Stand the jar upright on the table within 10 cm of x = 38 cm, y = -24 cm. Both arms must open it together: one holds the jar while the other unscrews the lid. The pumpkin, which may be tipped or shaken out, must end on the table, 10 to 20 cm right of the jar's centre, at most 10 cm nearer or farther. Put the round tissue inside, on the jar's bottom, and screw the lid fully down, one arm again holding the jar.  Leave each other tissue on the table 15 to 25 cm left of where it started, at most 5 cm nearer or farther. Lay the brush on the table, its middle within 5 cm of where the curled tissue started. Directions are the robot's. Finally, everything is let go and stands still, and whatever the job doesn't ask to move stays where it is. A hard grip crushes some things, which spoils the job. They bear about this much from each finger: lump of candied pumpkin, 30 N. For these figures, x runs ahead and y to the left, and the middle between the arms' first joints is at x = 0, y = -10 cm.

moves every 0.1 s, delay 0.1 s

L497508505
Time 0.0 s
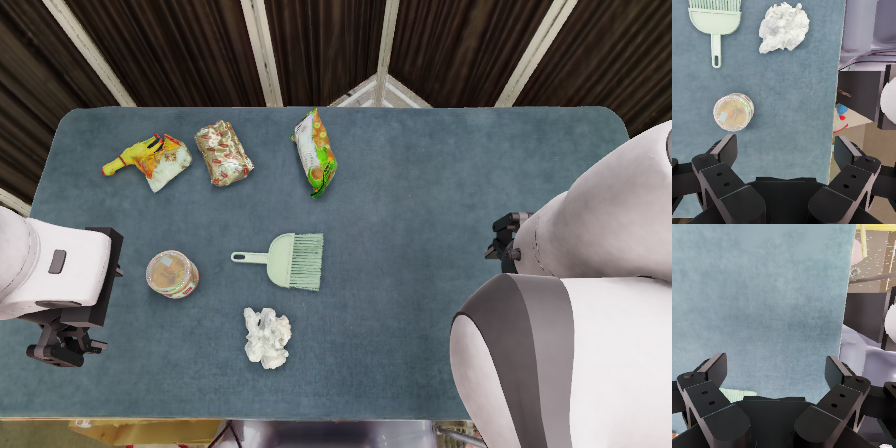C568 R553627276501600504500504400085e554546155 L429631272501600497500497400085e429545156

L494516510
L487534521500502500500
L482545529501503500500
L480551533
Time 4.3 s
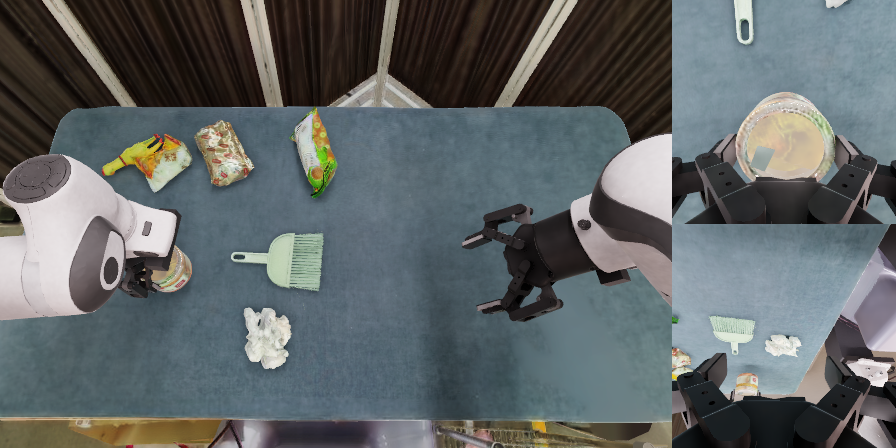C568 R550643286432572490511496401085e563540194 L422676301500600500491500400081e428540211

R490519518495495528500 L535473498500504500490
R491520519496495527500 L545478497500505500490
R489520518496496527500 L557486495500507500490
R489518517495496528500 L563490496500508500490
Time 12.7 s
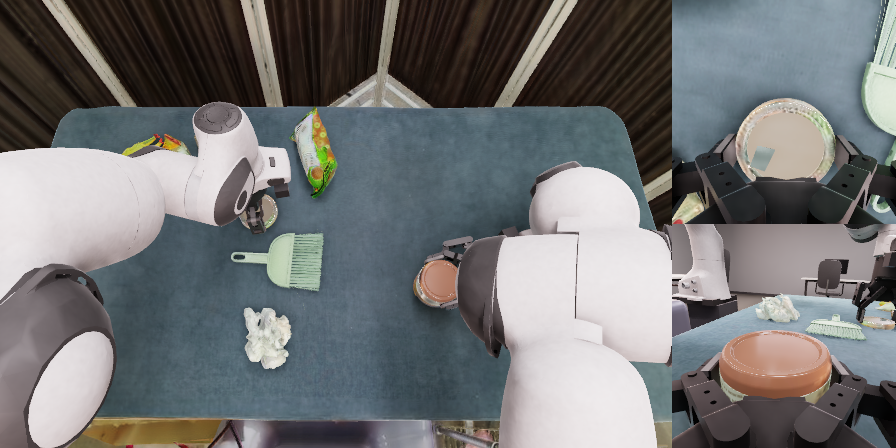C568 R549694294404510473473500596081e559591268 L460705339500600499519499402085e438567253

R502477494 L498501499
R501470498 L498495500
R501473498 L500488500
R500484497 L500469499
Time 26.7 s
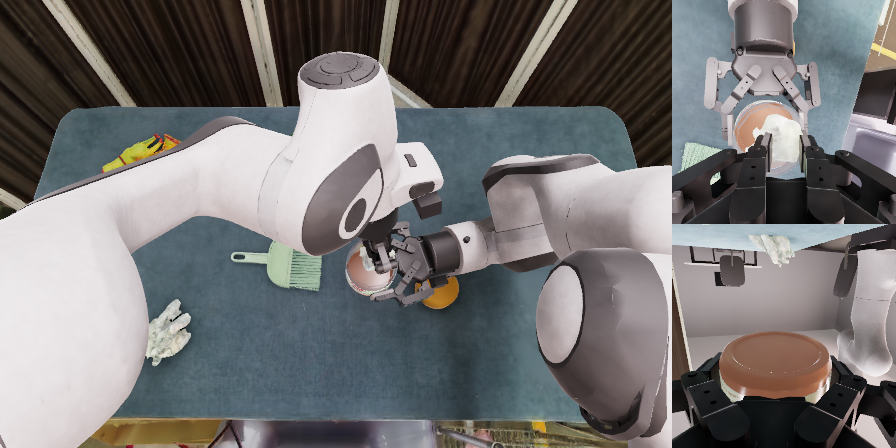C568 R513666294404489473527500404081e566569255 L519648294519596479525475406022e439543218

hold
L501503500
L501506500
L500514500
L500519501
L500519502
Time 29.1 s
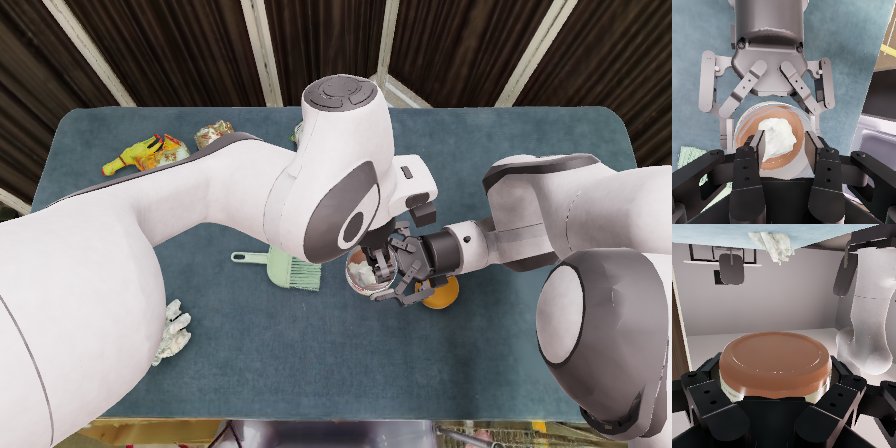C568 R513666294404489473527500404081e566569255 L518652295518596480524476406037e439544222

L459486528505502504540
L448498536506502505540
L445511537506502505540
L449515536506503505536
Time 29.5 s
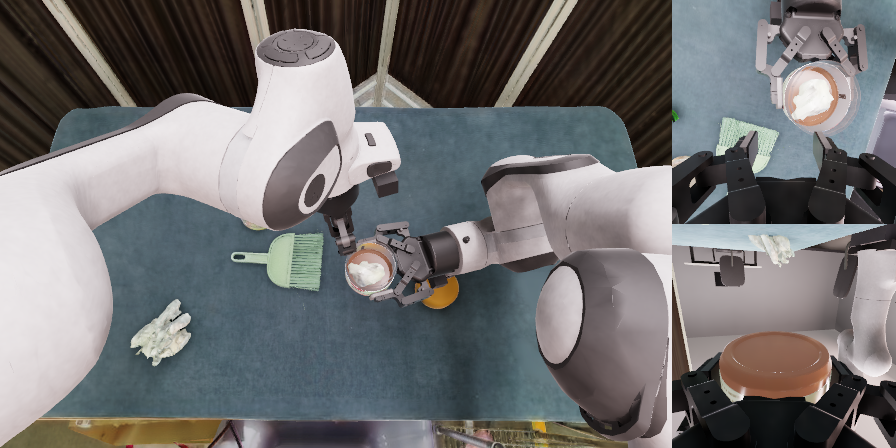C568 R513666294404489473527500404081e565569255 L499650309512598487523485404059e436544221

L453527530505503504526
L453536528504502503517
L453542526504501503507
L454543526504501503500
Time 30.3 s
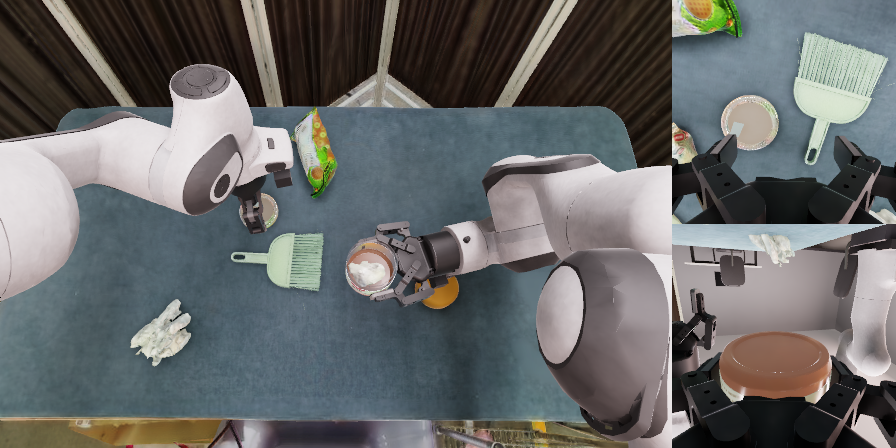C568 R513666294404489474527500404081e566569255 L460683331502600497520496402085e426555240

L466538520503501502500
L477536515502501501500
L491526507
L497517503
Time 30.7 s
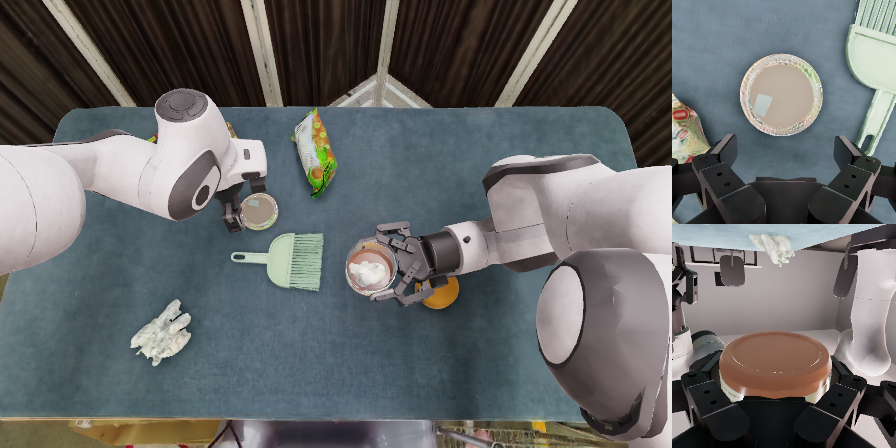C568 R513666294404489473527500404081e566569255 L450699337501600499519499402085e422563249

L500504502
L499499502
L498498502
L498498501
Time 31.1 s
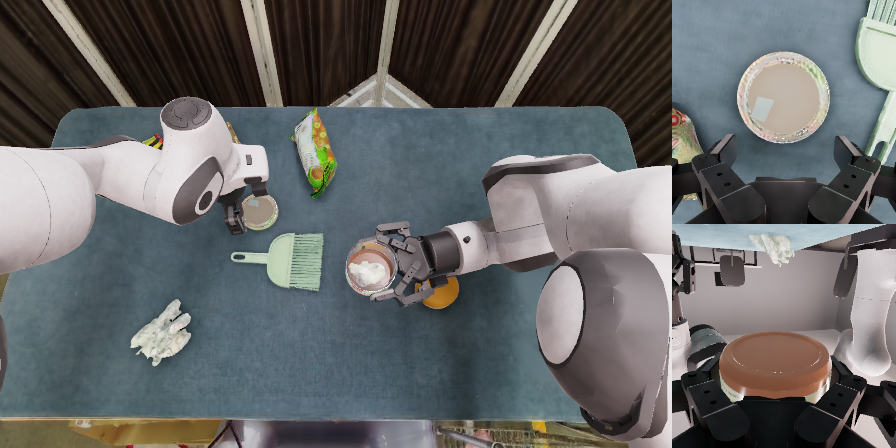C568 R513666294404489473527500404081e566569255 L450700337501600499518499402085e423564250

L498498501
L499498501
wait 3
L500505500
L501511500
L505516502
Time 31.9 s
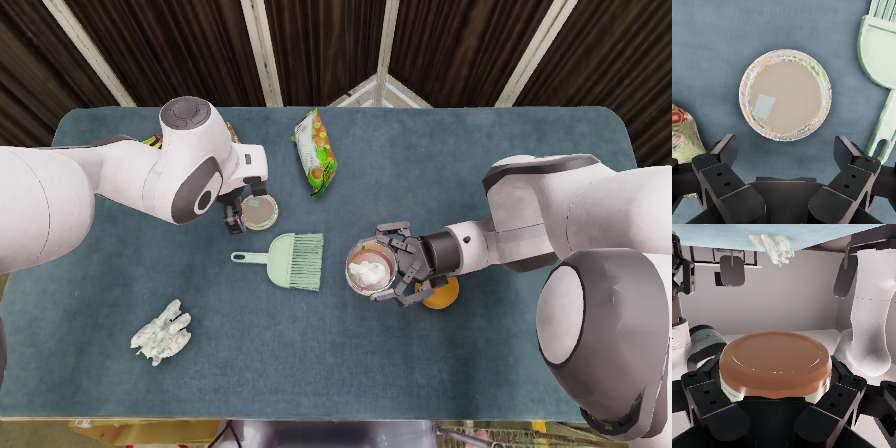C568 R513666294404489473527500404081e566569255 L450702337501600499518499402085e423565251

L510517505
L515509506
L518502506
L516498505
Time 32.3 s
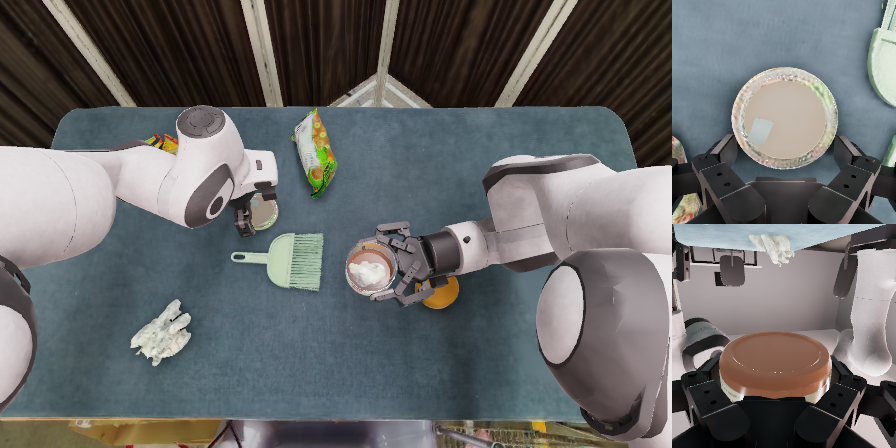C568 R513666294404489473527500404081e566569255 L456706339501600500518500402085e425569254

L513500503
L507502502
L504502502
L502500502
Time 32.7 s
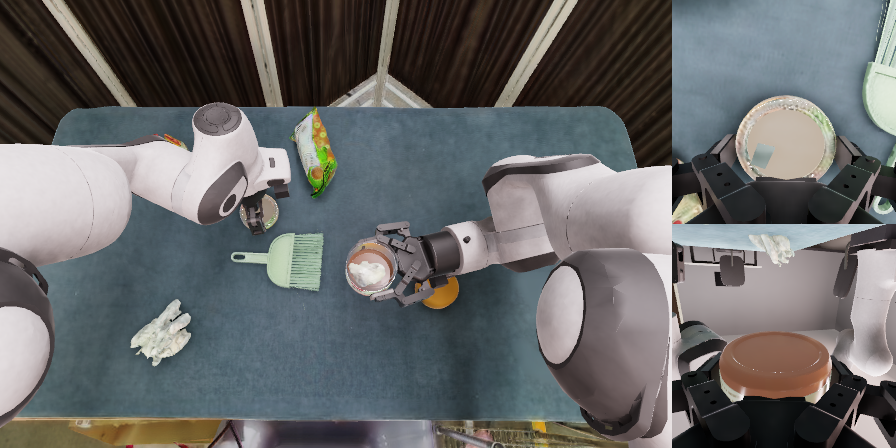C568 R513666294404489473527500404081e566569255 L460706339501600500518500402085e427569255

hold
hold
hold
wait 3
L500500500500500501460
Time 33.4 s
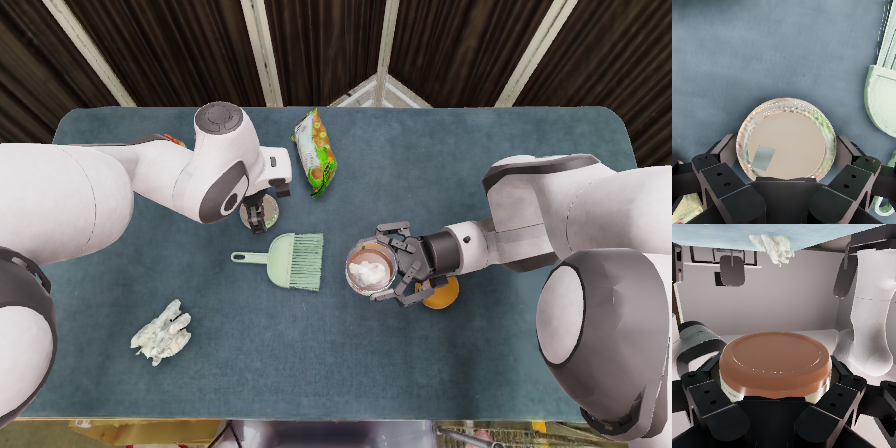C568 R513666294404489473527500404081e566569255 L460706340501600500519500402085e427569255

L500500500500500501460
L500500500500500500460
L499501500500500500460
L499490500500500500460
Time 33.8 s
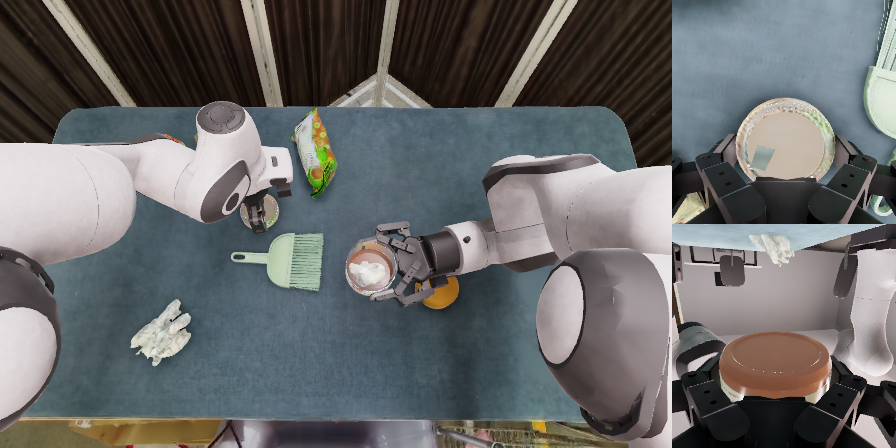C568 R513666294404489473527500404081e566569255 L460706340500600499519499402081e428568254

L499480500
L510462492500494500490
L520454483500488500490
L531452473500483500490
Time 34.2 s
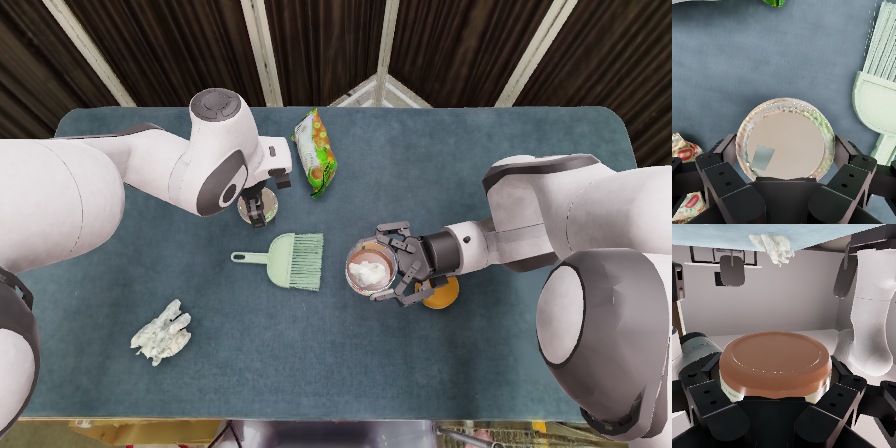C568 R513666294404489473527500404081e566569255 L463693338500600500527500404081e429562248

L534454471500479500490
L534456471500478500490
L534455471500478500490
L534455471499478500490
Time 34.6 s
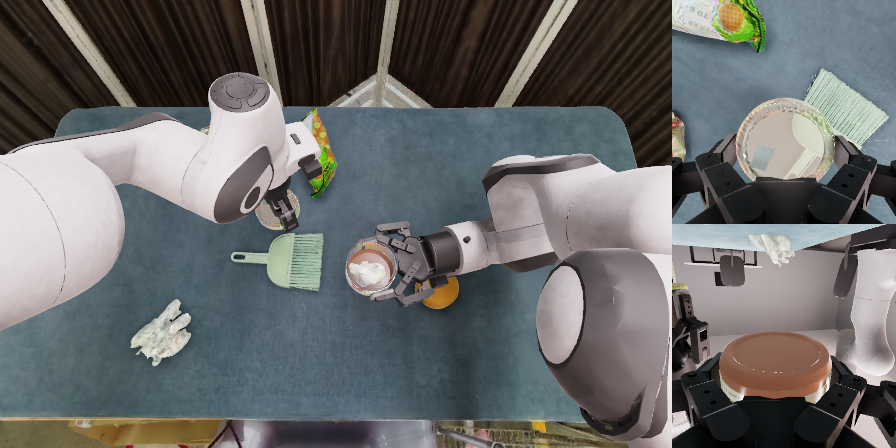C568 R513666294404489473527500404081e566569255 L478674326500600501557500418081e435551233

L534455471499478500490
L535458472500479500490
L535461471500481500490
L536473469499486501490
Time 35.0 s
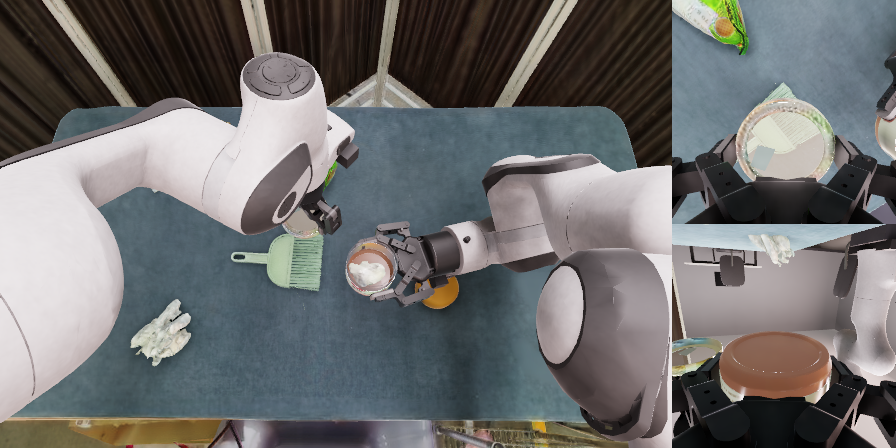C568 R513666294404489473527500404081e566569255 L493656314501600501580500440081e439544220

L538482469499491501490
L540495469500495500490
L540499468
L532503473
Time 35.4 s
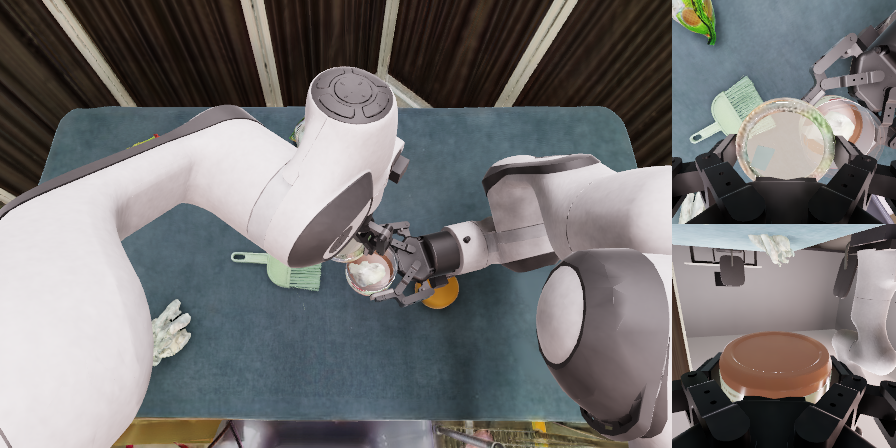C568 R513666294404489473527500404081e566569255 L509652301500600500584500446081e442542214

L527503479
L514505489
L506508495
L501506499
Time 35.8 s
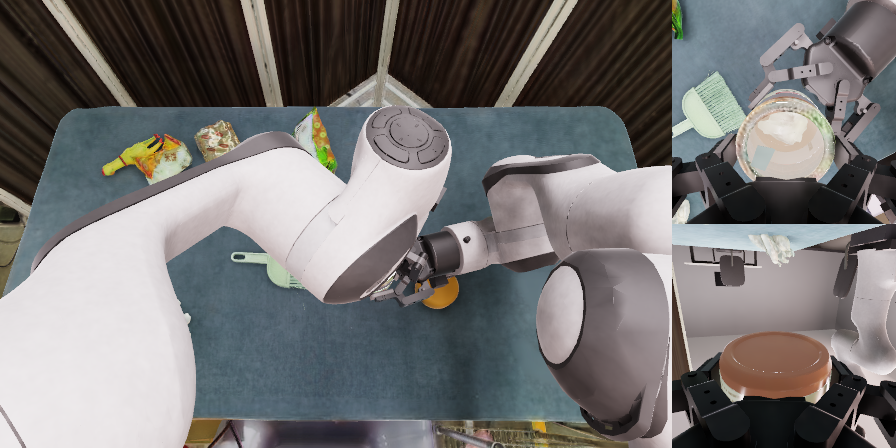C568 R513666294404489473527500404081e566569255 L517653295500600500584500447081e444542213

hold
hold
hold
hold
hold
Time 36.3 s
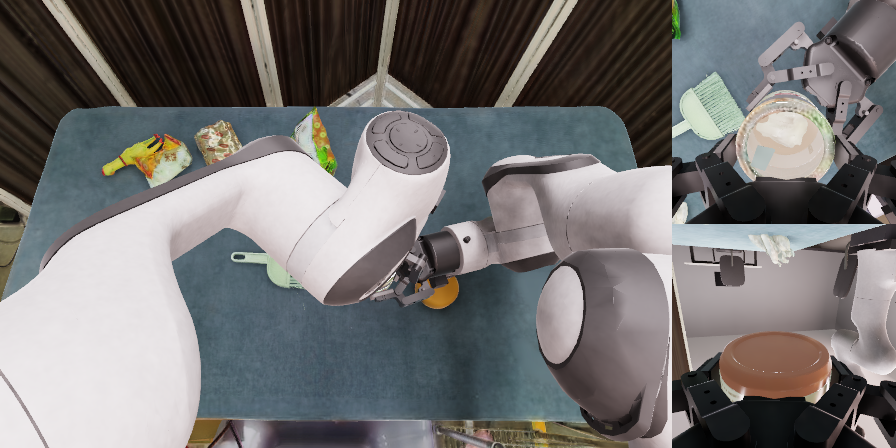C568 R513666294404489473527500404081e566569255 L517654295500600500585500447081e444543214

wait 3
L500502501
L501507502
L501511502
L501513502
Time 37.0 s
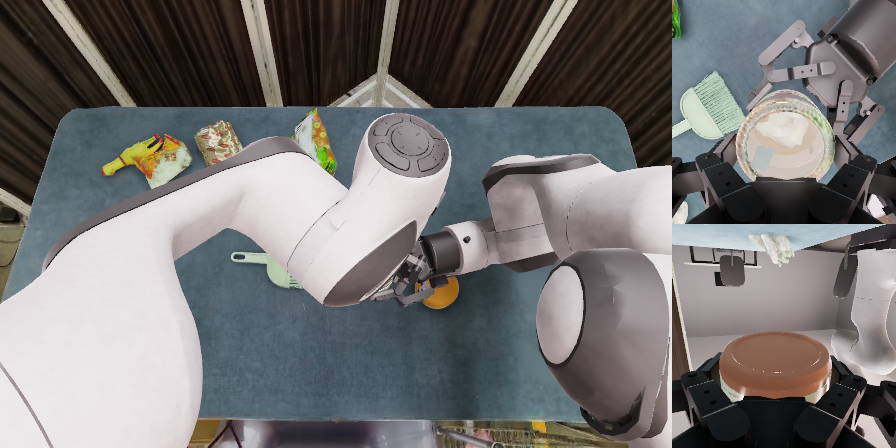C568 R513666294404489473527500404081e566569255 L517656295500600500585500447081e444543215

L501509501500510500490
L501505501500520500490
L500503501500535500490
L500504501499547499490
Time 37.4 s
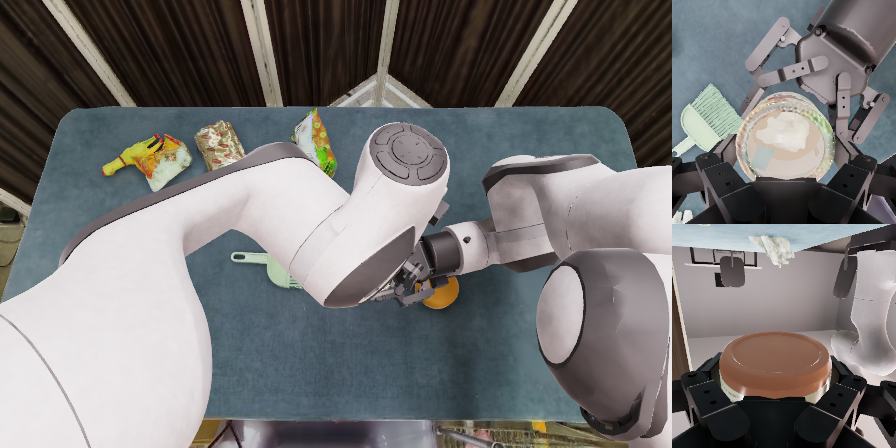C568 R513666294404490473527500404081e566569255 L517658295499600501564501423081e444543216

L500505501499550499490
L500504501499550499490
L500501501499544500490
L500502501500538500490
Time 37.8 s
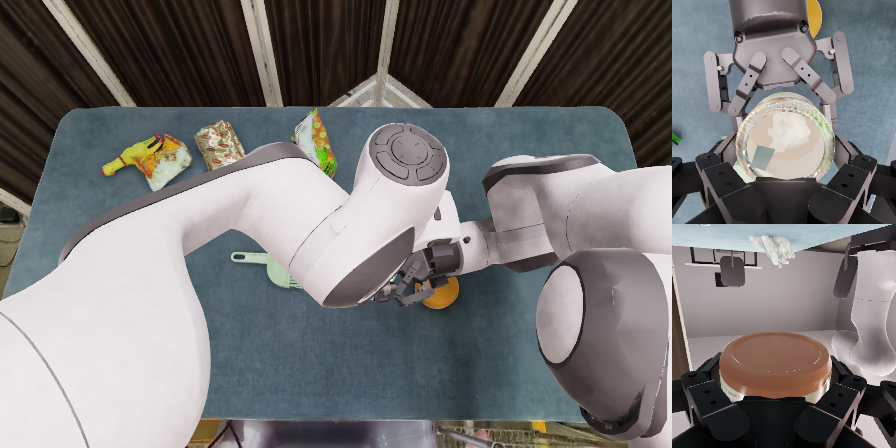C568 R513666294404489473527500404081e566569255 L517658295499600500496500400081e444543216

L500503501500528500490
L500506502500521499490
L500505502500517499490
L500506501500515499490
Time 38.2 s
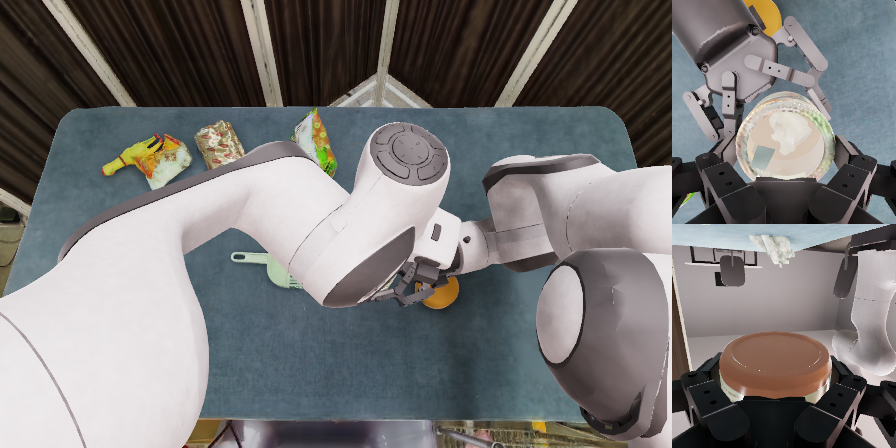C568 R513666294404490474527500404081e566569255 L517658295499600500462500407081e444543217

L500504501500514499490
L500503501500513499490
L500502501500512499490
L500500500500500500490
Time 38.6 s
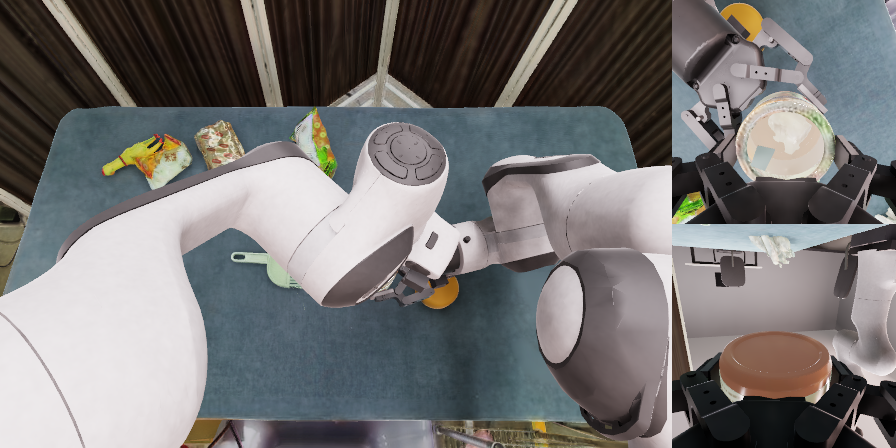C568 R513666294404489474526500404081e566569255 L517658295500600500446500416081e444543216

L500500500500500500490
L500500501
R500502500
R500503500
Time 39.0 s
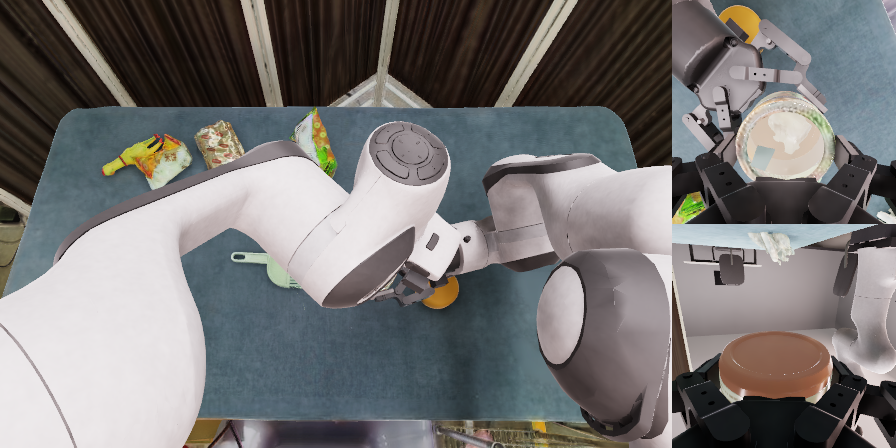C568 R513665294404489473527500404081e566569255 L517657295499600500447500415081e444543216

R500503500
R500503500
R500502500
hold
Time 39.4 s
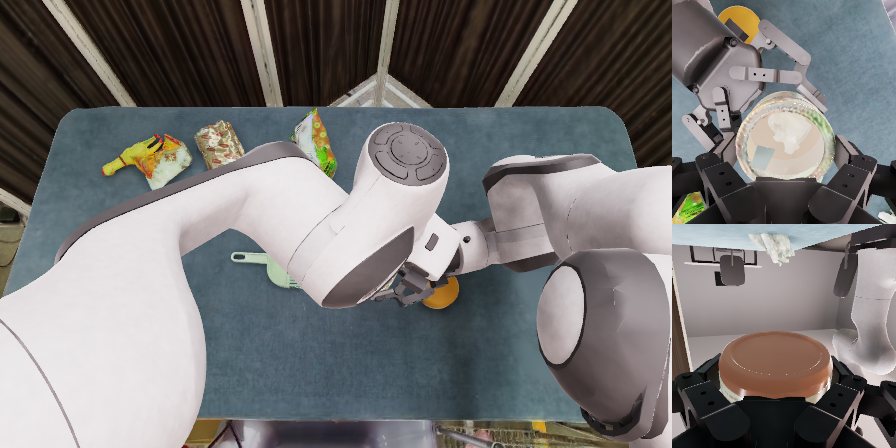C568 R513665294404489474527500404081e566569255 L517658295500600500447500416081e444543216

hold
R500501500500500500514
hold
hold
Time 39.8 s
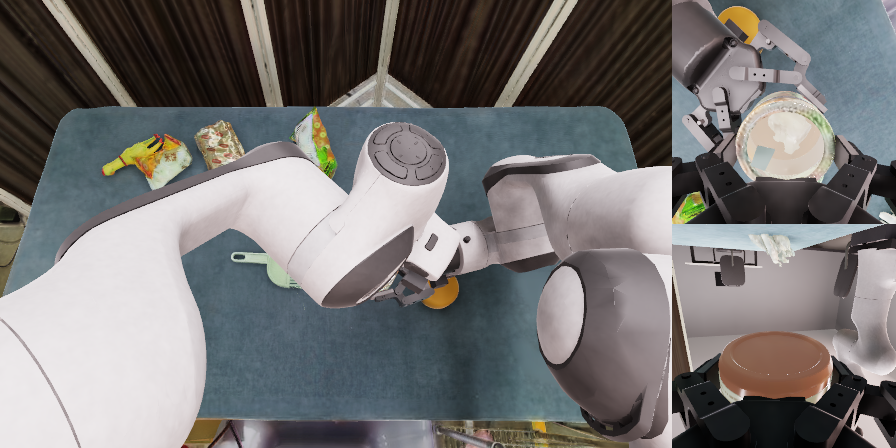C568 R513665293404489473527500404085e566569255 L517658295500600500446500416081e444543216

hold
R508500503
R515500505
R532499509
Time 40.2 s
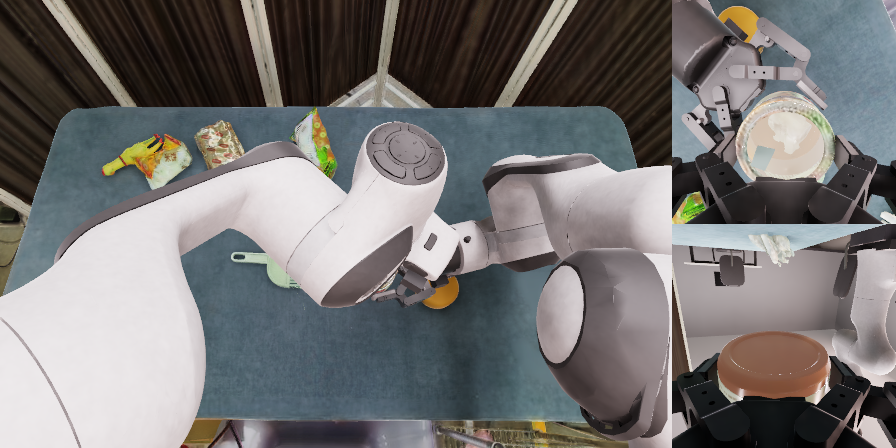C568 R515666294404489473527500404085e567570255 L517658295500600501446501416081e444543216

R543498511
R552493508
R552490505
R553485499 L501509498
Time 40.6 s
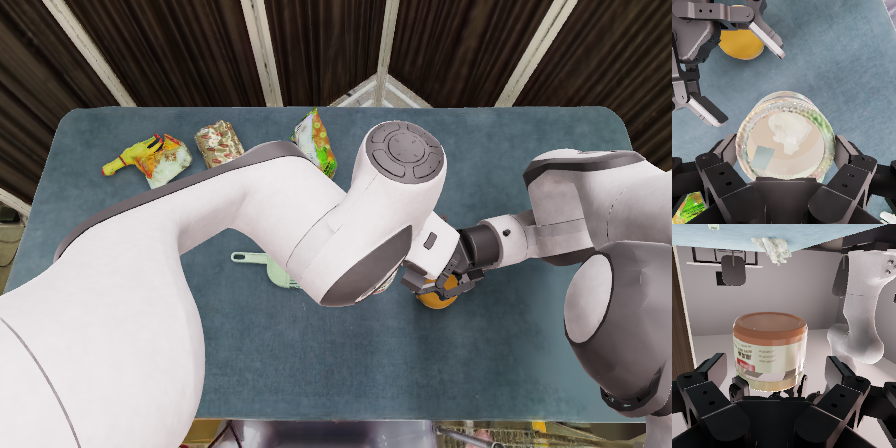C568 R535663296404489474526500404085e575572254 L517658295500600500446500416081e444544217

R556482496 L501518498
R550483495 L502538499
R542485496 L502549501
R524491498 L502555500
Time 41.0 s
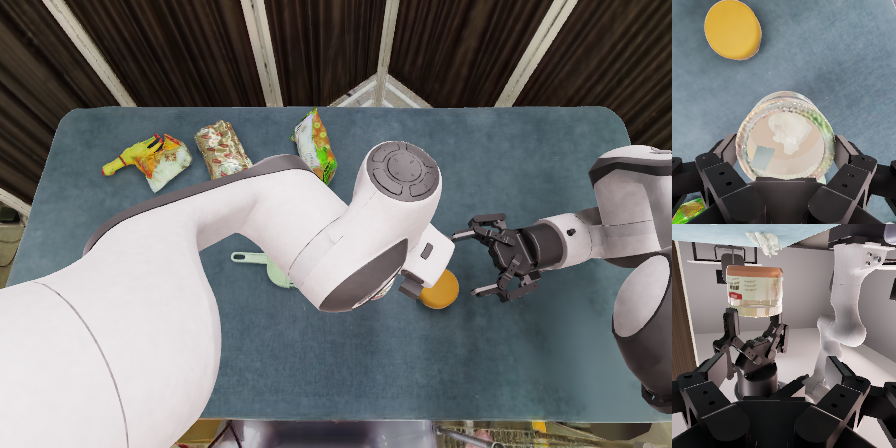C568 R556657294404489474526500404085e582572252 L517671295500600500446499416081e445547224

R514494499 L501552500500500499490
R505498500 L501541501
R502499501 L501534501
L501519501
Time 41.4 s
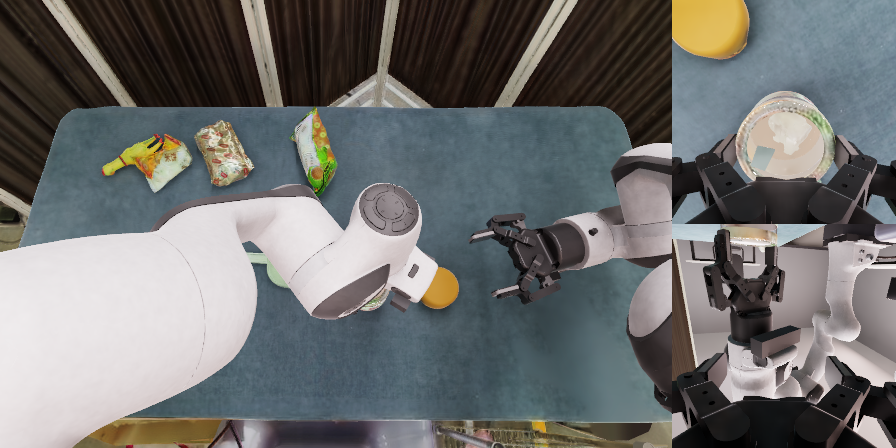C568 R559655293404489473527500404085e584572251 L517690294500600499446499416081e448553234

L501510501
L500502502
hold
L500501500500500500514
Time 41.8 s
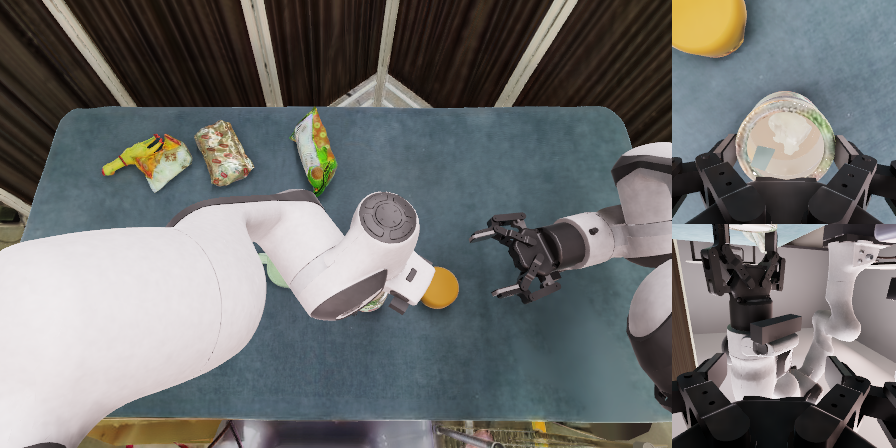C568 R559655293404489473527500404085e584572251 L518692294500600500446500416081e449555237

hold
hold
hold
hold
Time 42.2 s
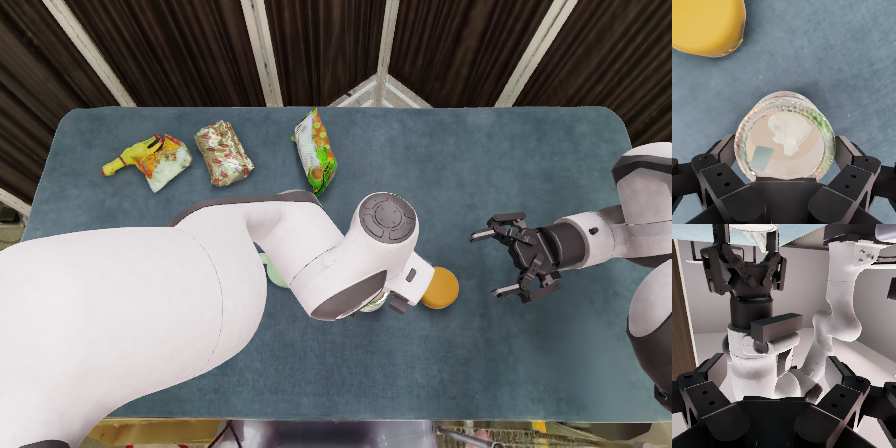C568 R559655294404489473527500404085e584572251 L518693294500600499446500416085e449555237

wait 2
L500494500
L500489500
L495481501500499500500
L491477501499498500500
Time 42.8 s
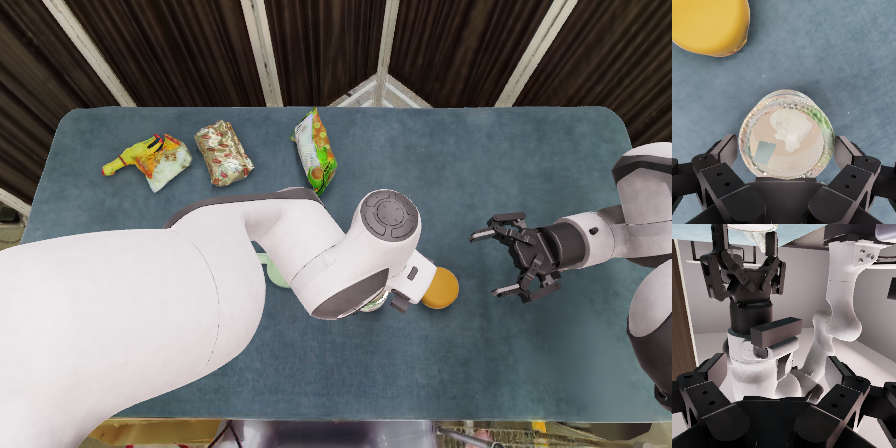C568 R559655294404489474527500404085e584572251 L518688295500600500447500415085e447553234

L468483507499492499500
L452492512499487499500
L439503517500485499500
L440505517500485499500
